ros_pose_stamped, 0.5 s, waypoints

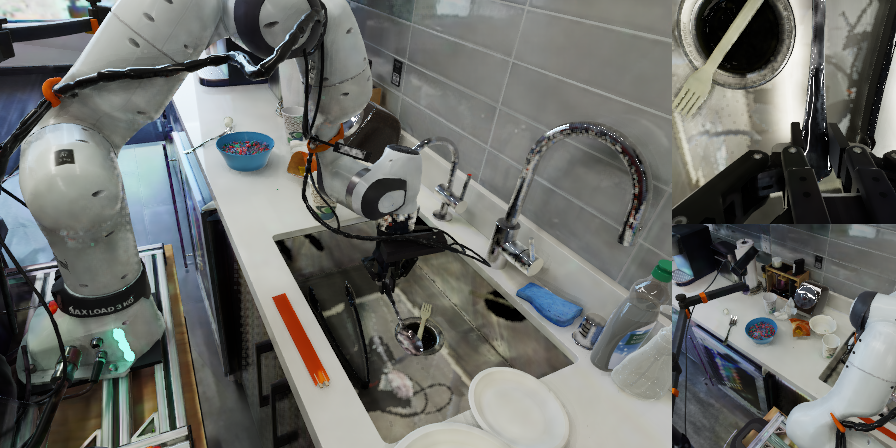R 554 39 94, -3 -12 -99, -100 9 2, 23. Camera 116 -611 798, 34 75 -57, 93 -37 6
pose: {position: {x: 0.5540, y: 0.0386, z: 0.0936}, orientation: {x: 0.673, y: -0.737, z: 0.034, w: 0.050}}
gripper: {position: 0.0229}

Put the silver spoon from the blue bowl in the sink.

pose: {position: {x: 0.5674, y: 0.0393, z: 0.0454}, orientation: {x: 0.694, y: -0.717, z: 0.040, w: 0.043}}
gripper: {position: 0.0000}
